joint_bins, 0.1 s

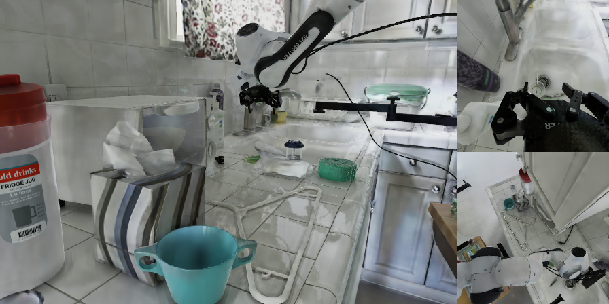R joints -22 45 -13 -79 -38 136 -91, 629 -516 131, -4 -64 -76, -100 6 0, 83. Camera 405 610 257, 29 -93 -24, -95 -31 2

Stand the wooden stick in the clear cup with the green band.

128 128 128 128 128 128 128 254
